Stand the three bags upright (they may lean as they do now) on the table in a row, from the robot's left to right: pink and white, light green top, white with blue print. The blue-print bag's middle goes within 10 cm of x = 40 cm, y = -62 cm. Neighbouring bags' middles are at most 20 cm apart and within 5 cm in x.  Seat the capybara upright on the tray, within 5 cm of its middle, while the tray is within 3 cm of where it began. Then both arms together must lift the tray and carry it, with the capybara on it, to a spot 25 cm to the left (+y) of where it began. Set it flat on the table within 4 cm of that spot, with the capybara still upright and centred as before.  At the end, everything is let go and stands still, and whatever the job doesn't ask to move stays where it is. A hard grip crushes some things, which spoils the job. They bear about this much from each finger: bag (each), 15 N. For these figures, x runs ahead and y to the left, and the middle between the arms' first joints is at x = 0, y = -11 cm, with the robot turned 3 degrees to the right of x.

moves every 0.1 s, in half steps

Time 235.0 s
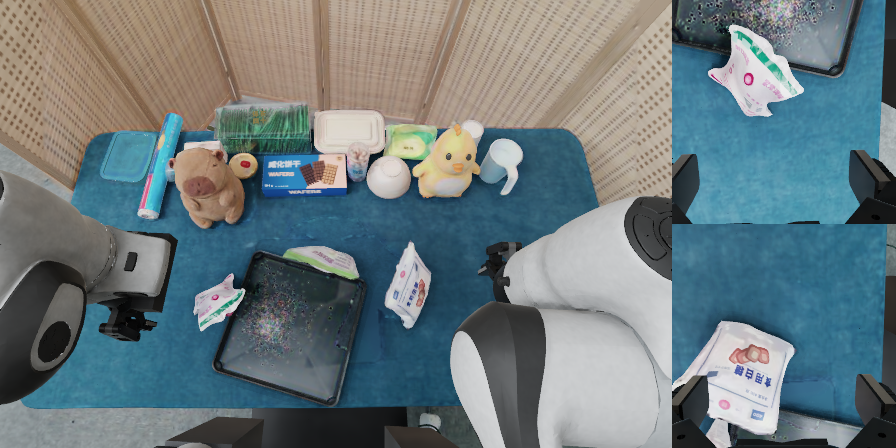C569 R557642271501600502497502400085e551558152 L430645275500600497496497400085e426557160

R486510508494486496500 L489506525501498493460
R471520519490472493500 L479514546502496486460
R462524528485468491500 L470520561500496480463
R468522527488468492500 L474518560499498483472
R473518523488468492500 L478512560501498482482
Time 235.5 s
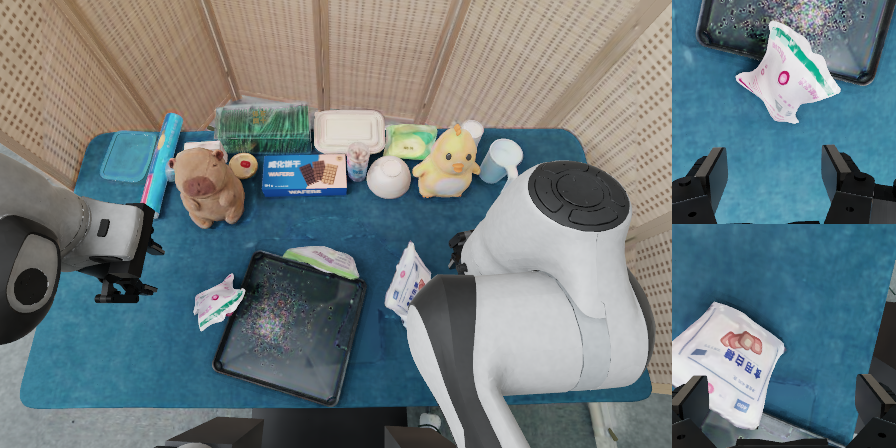C569 R550647276507600494522492403085e552554164 L424649287513599498499498400050e425553173

R468520521488468492500 L478512558501498482491
R467522524488468492500 L473516558501498482500
R467522525488468492500 L476516559501496482500
R471520524487468490500 L478514560503496481500
R467520524487470490500 L476516559501498482500
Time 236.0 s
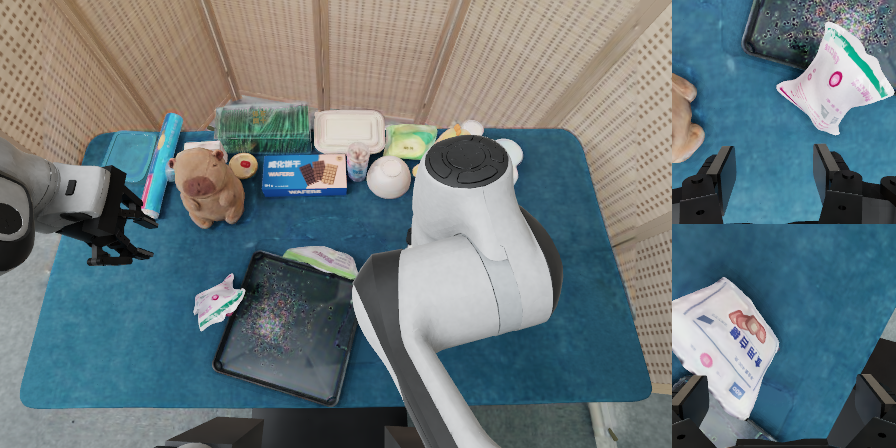C569 R541653282518597486550479416085e551551179 L417653302529596501502500400045e422550191

R467520524486470493500 L476514559501498482500
R469520525486468493500 L476514559501498482500
R471520524487468490500 L476514559501498482500
R467520524487468490500 L476514559501496482500
R469522523488468492500 L476514559501496482500
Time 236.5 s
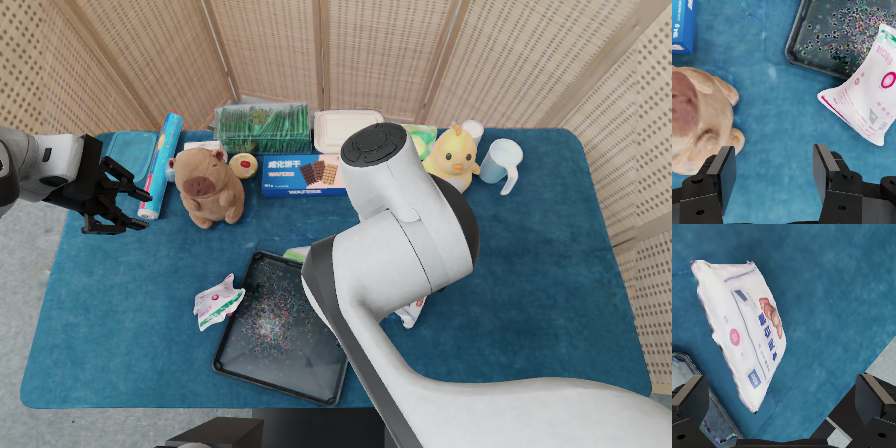C569 R533659287529594482570466438085e548550194 L410657317543590503506500400045e421552211

R472520526488468492500 L476514559503498481500
R475522522488468492500 L475514557501498482500
R473524518487470490500 L474514560501498482500
R484532514490474491500 L474514560501498482500
R492536512491478495500 L474514560503496481500
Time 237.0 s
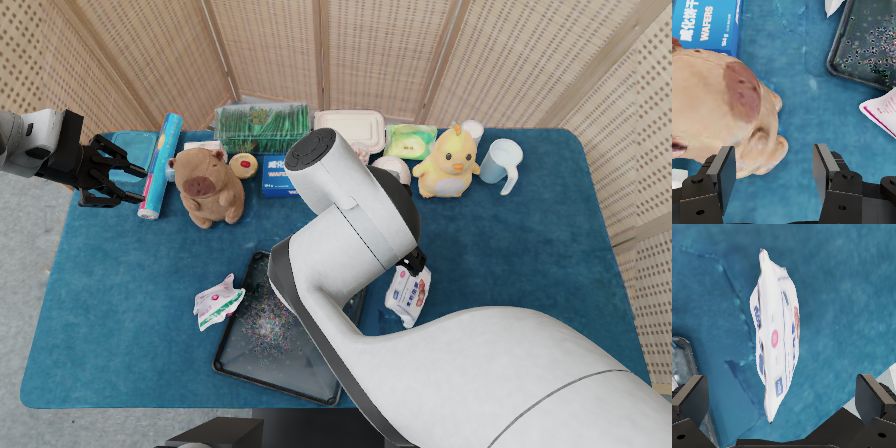C569 R527666292541589482582455463085e545552206 L404661331557582506509500400045e419559230

R505542507497488497500 L475516557501496482500
R510542502 L479514551502498484500
R508530499 L489508534502500490500
R503510501 L494508527500498491500
L498508525500498489500
